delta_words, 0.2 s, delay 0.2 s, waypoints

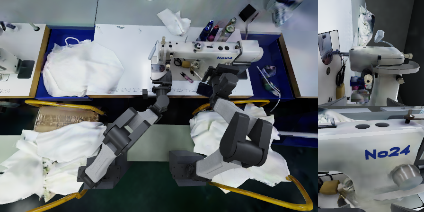R 340 649 360, 15 34 93, 99 1 -16, 73. L 90 636 337, -1 0 100, 1 -100 0, 74. Camera 756, 5 97 25, 100 -5 0

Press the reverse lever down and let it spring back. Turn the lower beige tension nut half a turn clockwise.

R down 4 away 25 tipaway 0 L down 4 away 16 tipaway 0
